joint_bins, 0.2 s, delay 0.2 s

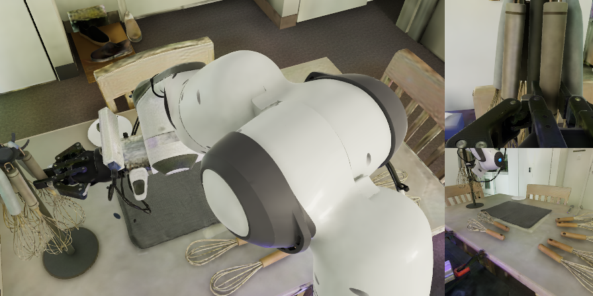R joints 11 16 3 -127 105 106 33, 528 373 306, 12 99 -5, 99 -12 0, 20. Camera -28 204 958, 59 -24 -77, -37 -93 0

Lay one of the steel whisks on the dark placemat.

126 132 125 143 99 124 139 1
